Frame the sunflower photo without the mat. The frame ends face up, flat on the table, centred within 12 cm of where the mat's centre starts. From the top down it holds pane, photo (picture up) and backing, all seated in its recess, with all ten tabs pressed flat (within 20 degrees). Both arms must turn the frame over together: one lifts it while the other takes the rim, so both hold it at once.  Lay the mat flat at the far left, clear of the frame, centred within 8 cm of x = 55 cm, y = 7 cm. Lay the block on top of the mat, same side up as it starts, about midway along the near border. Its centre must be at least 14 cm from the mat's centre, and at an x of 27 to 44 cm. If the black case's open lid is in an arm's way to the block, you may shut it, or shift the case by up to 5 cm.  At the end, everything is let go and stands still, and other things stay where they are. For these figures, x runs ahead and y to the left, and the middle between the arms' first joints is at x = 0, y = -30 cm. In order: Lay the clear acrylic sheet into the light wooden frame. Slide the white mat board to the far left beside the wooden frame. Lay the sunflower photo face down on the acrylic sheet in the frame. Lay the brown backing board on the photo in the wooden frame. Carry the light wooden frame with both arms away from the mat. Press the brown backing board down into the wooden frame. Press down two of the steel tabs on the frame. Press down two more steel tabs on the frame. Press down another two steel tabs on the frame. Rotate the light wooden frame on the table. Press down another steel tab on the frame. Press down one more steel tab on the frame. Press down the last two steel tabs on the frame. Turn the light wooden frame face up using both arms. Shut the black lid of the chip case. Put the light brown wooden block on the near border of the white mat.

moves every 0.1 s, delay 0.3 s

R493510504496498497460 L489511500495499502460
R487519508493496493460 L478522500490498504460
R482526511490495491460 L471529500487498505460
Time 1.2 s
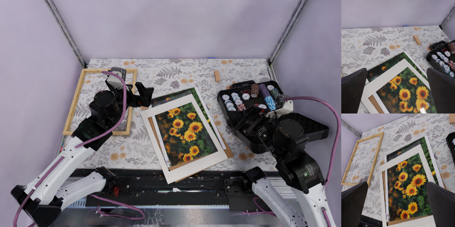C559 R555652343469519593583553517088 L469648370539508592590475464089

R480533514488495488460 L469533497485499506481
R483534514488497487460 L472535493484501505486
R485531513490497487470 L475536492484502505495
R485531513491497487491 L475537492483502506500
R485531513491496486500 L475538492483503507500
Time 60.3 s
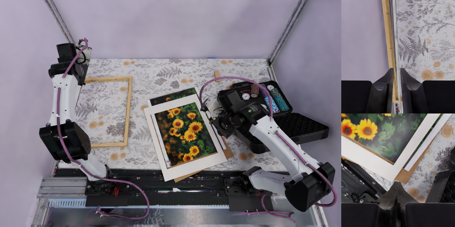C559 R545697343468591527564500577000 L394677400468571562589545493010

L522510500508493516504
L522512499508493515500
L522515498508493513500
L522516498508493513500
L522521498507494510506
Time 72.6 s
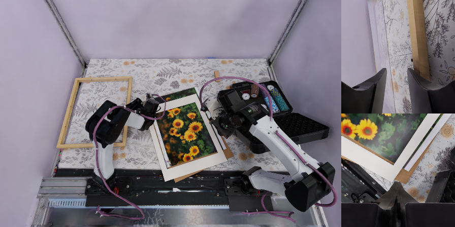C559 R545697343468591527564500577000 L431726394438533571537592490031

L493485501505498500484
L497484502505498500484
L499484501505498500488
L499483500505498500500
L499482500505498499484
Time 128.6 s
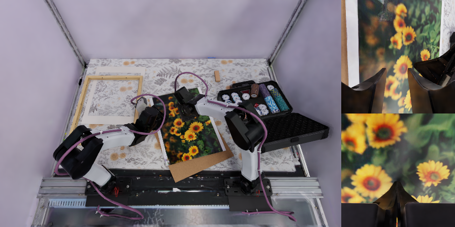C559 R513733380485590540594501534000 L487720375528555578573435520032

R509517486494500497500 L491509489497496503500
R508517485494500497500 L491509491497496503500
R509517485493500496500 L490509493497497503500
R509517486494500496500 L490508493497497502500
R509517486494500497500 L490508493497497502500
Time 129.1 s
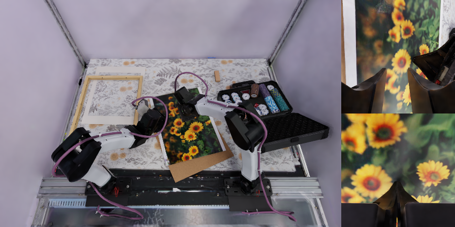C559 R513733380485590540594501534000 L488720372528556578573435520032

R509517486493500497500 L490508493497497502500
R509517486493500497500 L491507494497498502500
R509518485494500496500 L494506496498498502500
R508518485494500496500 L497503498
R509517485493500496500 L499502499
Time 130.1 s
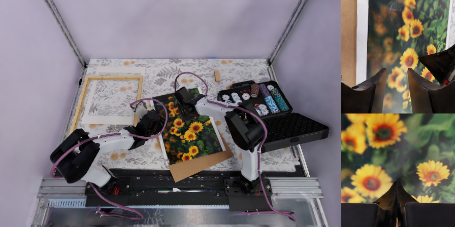C559 R513733380485591540594500534000 L484722371524559577574437525032

R507488490494500497500 L483500525500502500500
R507481492493500497500 L480500530
R500479505498500499500 L478500537501505499500
R491479522504500502500 L485498538501508499500
R489484528507500503500 L490495537502509498500
R489492536508500503500 L491490541504509498500
R488496542509500503500 L492489542505510497500
R487495544510499503500 L494491539505510497500
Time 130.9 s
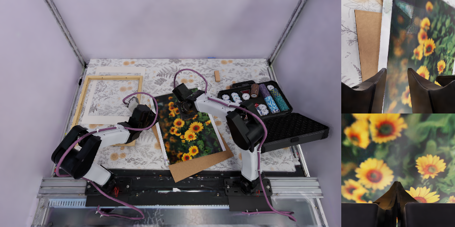C559 R512728381486591538594501534000 L473725381521562575574440530032

R484493549513499504500 L491494541505508498500
R483492551515499505500 L492495542505508498500
R485491544514499504500 L496494536505507498500
R489493535512500503500 L494495539505506498500
R493494526509500502500 L495497537506506498500
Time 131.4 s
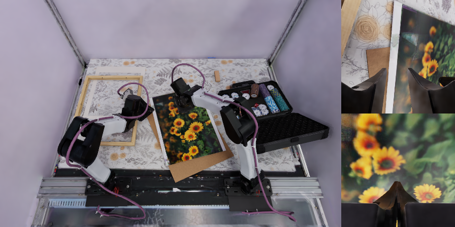C559 R508730393483589543594501534000 L467726392523563574574439528032

R495493521507500502500 L496496535506506498500
R496495519507500502500 L498498526506505498500
R497497517506500501500 L502497518505505498500
R497497515506500501500 L505497515506505498500
R498499513506500501500 L504499514505504498500
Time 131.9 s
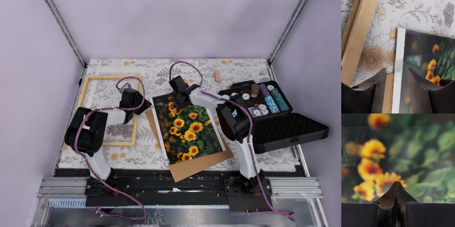C559 R505732399482586547594501535000 L463729401524563574574439527032

R498499512505500501500 L504498513505504498500
R499501511505500501500 L504496512505504498500
R500501509504501500500 L503494512505504498500
R501501508504501500500 L503494511505504498500
R503504504503501499500 L503495511504504498500
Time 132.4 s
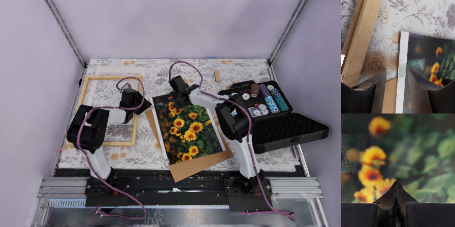C559 R505732400480585549594501535000 L463731402525562574574439526032

R505507502503501499500 L503496510504504498500
R506509500 L502496509503503499500
R508511497 L501494509503502499500
R509513494 L501493507503501499500
R511516492 L501495504
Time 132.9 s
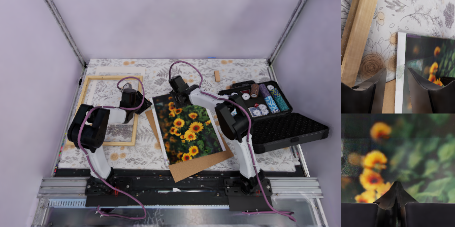C559 R504732402479583551594502535000 L464731403528561574574437523032

R511516492499500497500
R511516492498500497500 L499502499
R511517492497500496500 L499502499
R511517492497500496500 L499502499
R511516492497500496500 L499502499
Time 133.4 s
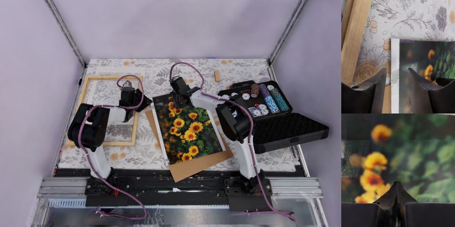C559 R504732402477581554594503535000 L464729405530558576574436520032

R511516492497500495500 L499502499
R511516492497500495500 L499502499
R511517492496500495500 L499502499
R511517492496500495500 L499502499
R511517492496500495500 L499502499
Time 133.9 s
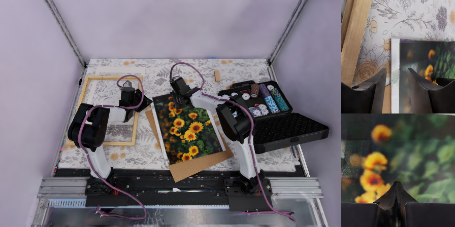C559 R504732402477581554594503535000 L464729405530558576574436520032

R511516492497500495500
R511517492496500495500
R511517492496500495500
R511516492496500495500
R511516492497500495500 L499503499
R511516492496500495500 L499506499
R511517492496500495500 L500508499
R511517492496500495500 L500509499
R511516492496500495500 L500508500
R511516492496500495500 L501507500
R511516492497500495500 L500509498
R511516492497500495500 L500512496
R511517492496500495500 L500514495
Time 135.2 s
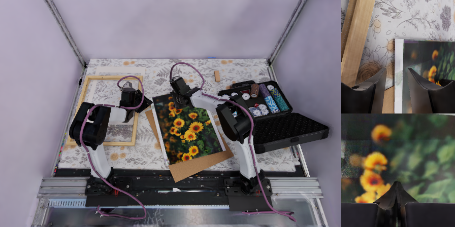C559 R504732402477581554594503535000 L464731406530558576574436520032

R511517492496500495500 L499516493
R511517492496500495500 L499516492497500501500
R511516492496500495500 L499516490496500501500
R511516492497500495500 L500500500500500500500
R511517492496500495500
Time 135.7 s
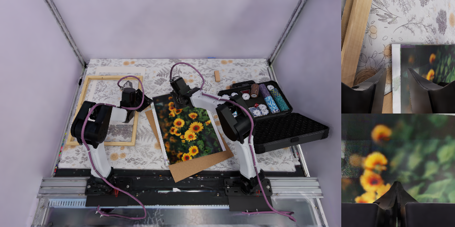C559 R504732402477581554594503535000 L465731408530555578573434518032

R511517492496500495500
R511516492496500495500
R511517492496500495500 L502503497497500501500
R511516492496500495500 L504504494495500502500
R511516492497500495500 L508504495495500502500
R511516492496500495500 L511504496495499502500
R511517492496500495500 L515503497496499501500
R511517492496500495500 L519503497496499501500
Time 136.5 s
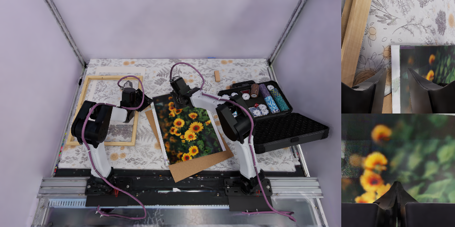C559 R504732402477581554594503535000 L465731408530555578573434518032

R511517492496500495500 L520502498497500501500
R511517492496500495500 L517502499
R511516492497500495500 L516502499
R511516492497500495500 L515501499
R511517492496500495500 L516501498
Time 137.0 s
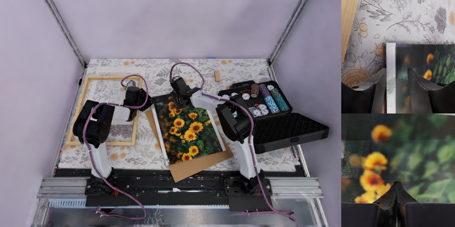C559 R504732402477581554594503535000 L469731408529557577574436520032

R511517492496500495500 L516501498
R511517492496500495500 L514501498
R511516492496500495500 L511501498
R511517492496500495500 L509501498
R511516492496500495500 L508501498
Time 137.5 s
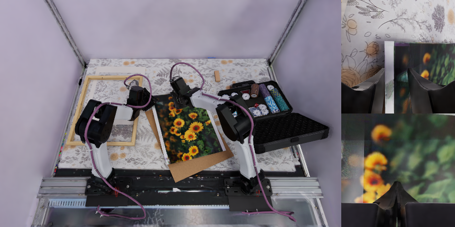C559 R504732402477581554594503535000 L473731408529558576575436520032

R511516492496500495500 L508501498
R511517492496500495500 L508501498
R511516492497500495500 L507501498
R511516492496500495500 L504501498
R511517492496500495500
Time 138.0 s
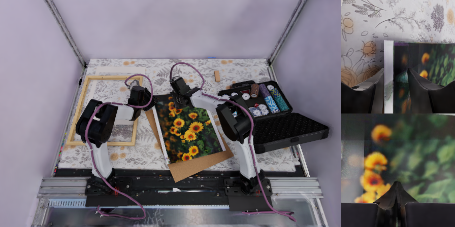C559 R504732402477581554594503535000 L474731408529558576574436520032

R511517492496500495500
R511517492496500495500
R511516492496500495500 L500495500
R511516492496500495500 L500489500
R511516492496500495500 L504484489
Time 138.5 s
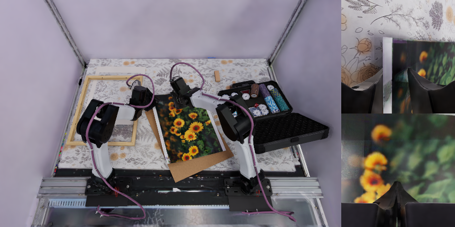C559 R504732402477581554594503535000 L475731408529558576574436521032

R511517492496500495500 L507479478
R511516492496500495500 L511477465
R511517492496500495500 L512477456
R511517492496500495500 L507481465503499498500
R511517492496500495500 L505486466502498499500
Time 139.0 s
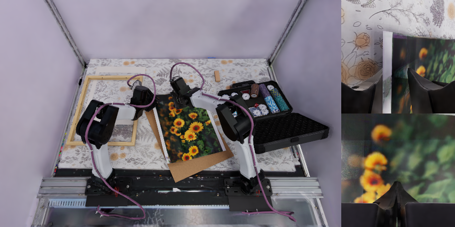C559 R504732402477581554594503535000 L477730404529561574575438522032

R511517492496500495500 L505488465502497499500
R511517492496500495500 L503490469502497499500
R511516491496500495500 L505487467502498499500
R511517492496500495500 L503486472503497498500
R511517492496500495500 L501489472502497499500
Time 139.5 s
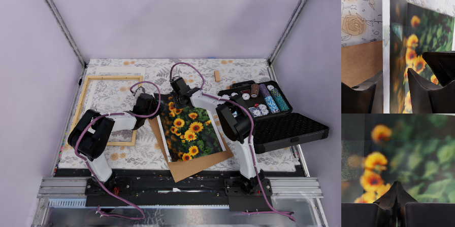C559 R504732402477581554594503535000 L483726389530561573576438521032

R511516491496500495500 L500492477502497499500
R511517492496500495500 L499492482502497499500
R511516492496500495500 L498494485502497499500
R511517492496500495500 L498494484502497499500
R511517491496500495500 L497494488
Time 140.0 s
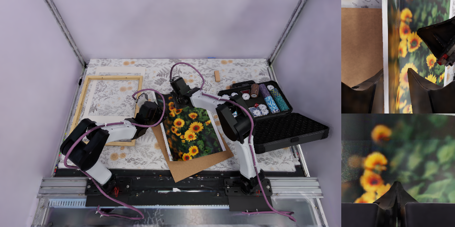C559 R504732402477581554594503535000 L486723380530560574575437520032

R511517491496500495500 L496494490
R511516492496500495500 L496494492
R511517491496500495500 L496495490
R511517492496500495500 L498494489
R511517492496500495500 L498494488
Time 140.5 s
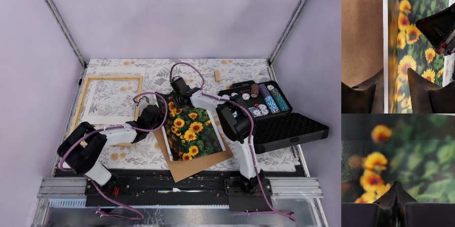C559 R504732402477581554594503535000 L487723376529560575575437521032

R511517491496500495500 L496495491
R511517491496500495500 L494496494
R511517491496500495500 L493497496
R511517492496500495500 L493497497
R511517491496500495500 L494496497
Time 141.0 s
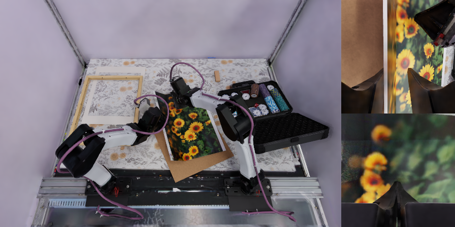C559 R504732402477581554594503535000 L489722373529559575575437521032

R511517492496500495500 L495495498
R511517491496500495500 L498495500
R511516492496500495500 L499498501
R511517491496500495500
R511517491496500495500
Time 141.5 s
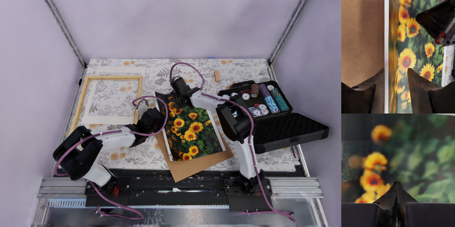C559 R504732402477581554594503535000 L487721373528558576574437521032

R511517491496500495500
R513504490496500495500 L497502500500501500484
R516492489496500495500 L493504499500501500484
R521481482496500495500 L492504499500501500472
R526470476496500495500 L493501500501501499483
R529463470497496496500 L496496502502501498491
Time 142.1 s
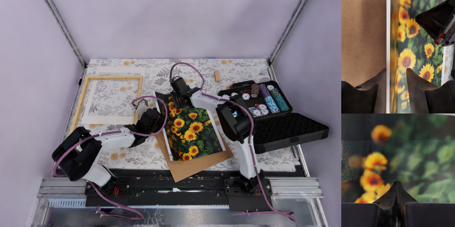C559 R504732402477581554594503535000 L486722372528559576575437521017

R528457468499492498500 L490507499498501503500
R524460472500490499500 L492507499498501502500
R522465470500489499500 L493506500498501502500
R522470468500488499500 L494506499498501502499
R524473462499487499500 L495505498498502502499
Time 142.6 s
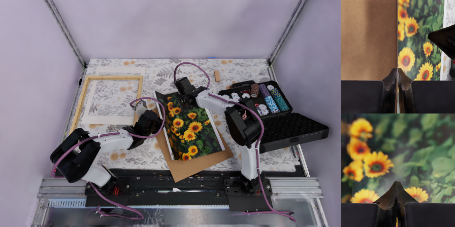C559 R513724391480585548592500538000 L485721372529557577573435521002

R519476471500489500500 L495506498498502502499
R518474472500490501500 L495506498498502502499
R518475471500489501500 L496505498498501502499
R523477463499488500500 L497505498498501502499
R519479470499490500500 L498505498
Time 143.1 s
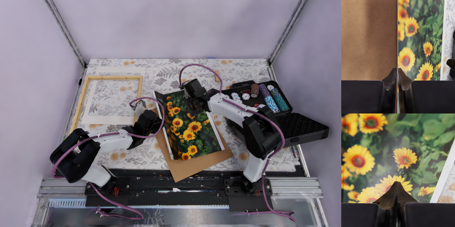C559 R521717380477587544588499548000 L485721372529557577573435520002

R518478470500489500500 L500490498498501505499
R518479469499489500500 L501475498497500507499
R523481462498488499500 L503461499496500510499
R520482468498490500500 L504461502498499508499
R520481468498489500500 L505457502499499509499
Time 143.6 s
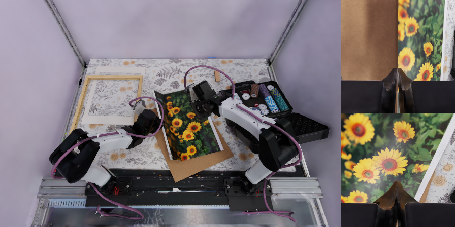C559 R528711369474588540582499557000 L484721372529559576575437521002

R520483466498488499500 L504459499498499510499
R523484460497487499500 L505453500498499511499
R519485465498489499500 L505456501500499509499
R520484464497489500500 L502457500500499510499
R521485463497489499500 L499461498499499511499
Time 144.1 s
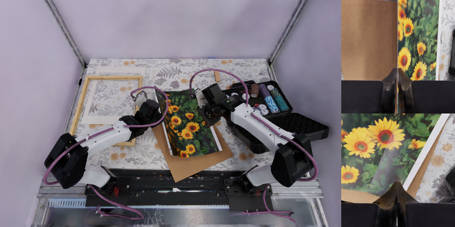C559 R537703357471589535575499567000 L486704373523565573581446523002

R524485458496487499500 L499455499499499512499
R520488464496489499500 L501463500500499510499
R512493475497492500500 L498466499499500511499
R505500485497495500500 L495467497498502513499
R501502492498496500500 L495462498498503514499
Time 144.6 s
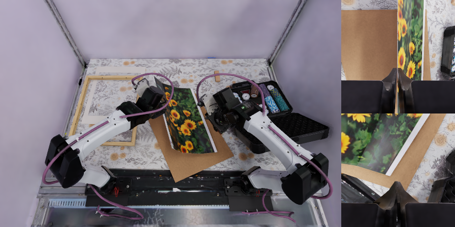C559 R544697346469590530567499574000 L487687373518567572585453523002

R500501495499497501500 L494454498499504513499
R499501495499497501500 L490455496499504515499
R499501496 L488462495498504515499
R499500496 L483465498498504516499
R500500497 L479467501497505518499
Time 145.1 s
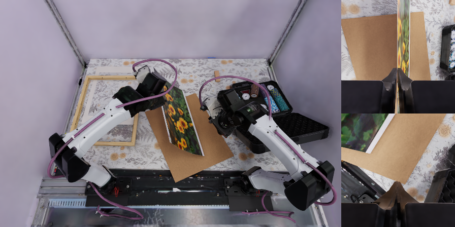C559 R545697344469591528565499576000 L485673373514570570590462520002

L472474509497503522499
L466480516496500526499
L459496522495498529499
L456506525495498531499
L464508519496498525499
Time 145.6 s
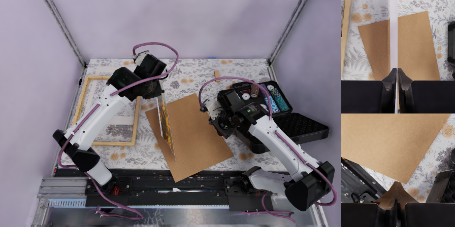C559 R545697343468591526564500577000 L480660375506574567597479515002

L464505520498499524498
L466500524500499523498
L472497522501499519498
L469499527501498521498
L467502529500498523498
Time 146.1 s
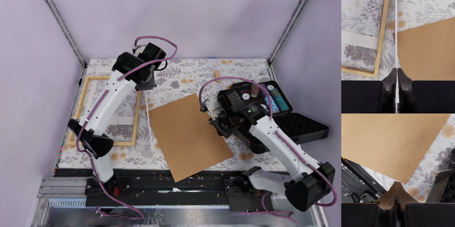C559 R545697343467591526564500577000 L466664383482578560598511515002

L473501523500498519498
L469502526500498522498
L467502527499498523498
L473498523501498520498
L469499527501498522498
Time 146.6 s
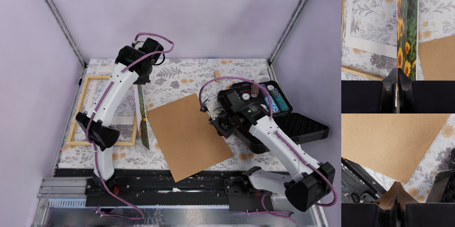C559 R545697343467591526564500577000 L456667391466575557594532515002

L465499528500498524498
L471495524502498520498
L470496528503497521498
L473495527503498520498
L475494528504498520498
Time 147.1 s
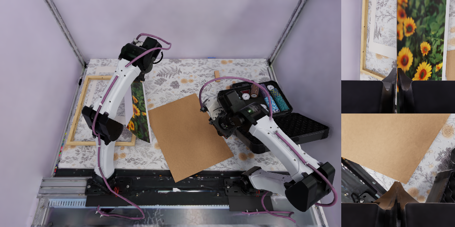C559 R545697343467591526564500577000 L447670398451570553585551512002

L481493523505498516498
L483493522505498514498
L487492519506499513498
L487493519505498512498
L487497518504498512498
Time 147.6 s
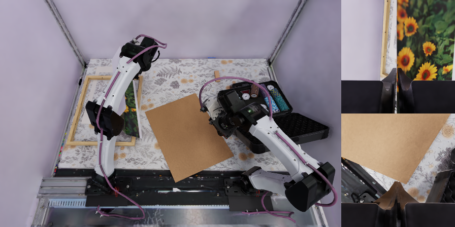C559 R545697343467591526564500577000 L439671404440562550575565510002

L489499516504498511498
L490498515504498510498
L491497514504498509498
L491495514505497509498
L492496514506497508498
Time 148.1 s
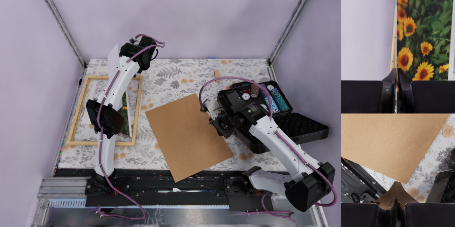C559 R545697343467591526564500577000 L435672407435557551569572508002

L495496513507497507498
L497496512507497505498
L498495510508497504498
L498495510507497504498
L498495510508497504498
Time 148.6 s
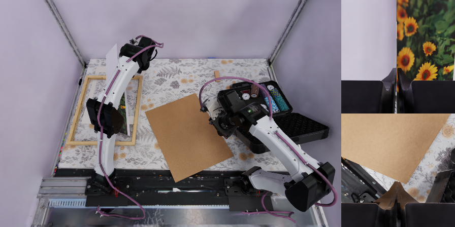C559 R545697343467591526564500577000 L433672409433555550566575506002

L499495508507497503498
L499496506505497503498
L500498504503498502498
L500499502
L501497499
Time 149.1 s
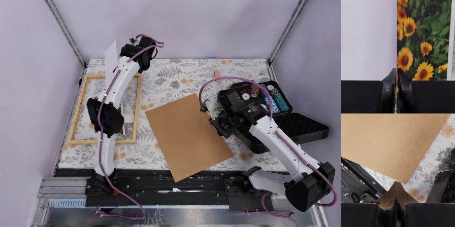C559 R545697343467591526564500577000 L432671411430550551563577510002

L501495498
L501495498
L501495498
L501496497
L500498497
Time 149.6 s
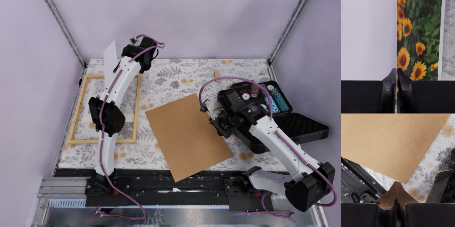C559 R545697343467591526564500577000 L432672412429548551562578513002

L500499497
L499499497
L499499497
L499499497
L500499497
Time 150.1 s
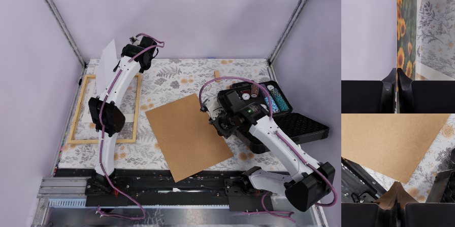C559 R545697343467591526564500577000 L432671412429548552562577514002

L500499497
L500499498
L500499498
hold
hold
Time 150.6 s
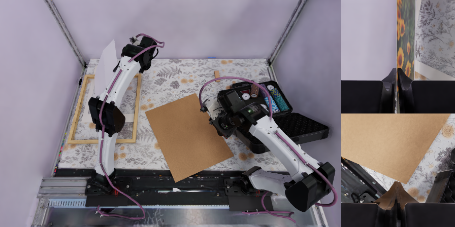C559 R545697343467591526564500577000 L432671411429548551562577513002

hold
hold
hold
hold
hold
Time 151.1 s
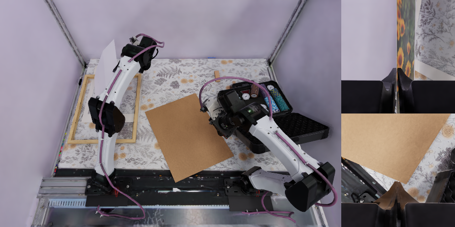C559 R545697343467591526564500577000 L432671411429549551562577513002

hold
L497504508500499500498
L494506515500497500498
L495511514
L497519513
L499532508495499502498
L502533508496500502498
L505530510
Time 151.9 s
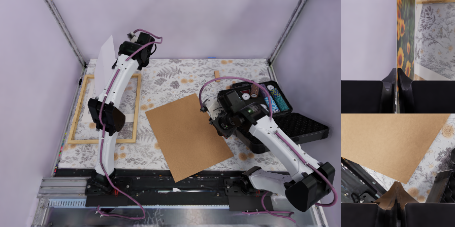C559 R545697343467591526564500577000 L431668413429548552564575517002

L508524511
L510520511504500499498
L511519511504500499498
L509517509503499499498
L508512508503499499498
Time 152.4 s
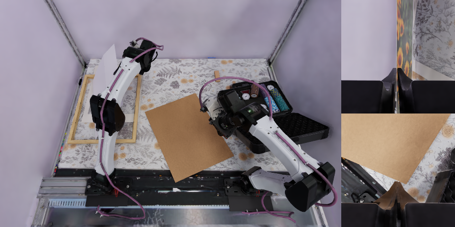C559 R545697343468591526564500577000 L431678413428550548562578512002

L508511508503500499498
L509511508
L503513503502503499498
L496514498502506500498
L490513492501509500498
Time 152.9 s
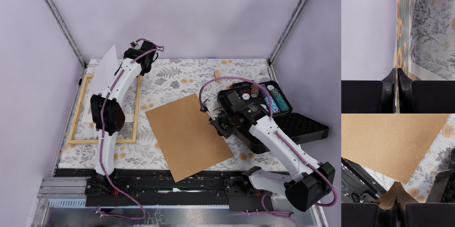C559 R545697343468591526564500577000 L431680414428550549562577513002

L488501493505512498498
L489495497507512497498
L488497500507511497498
L494500507506509498498
L497505508504508499498
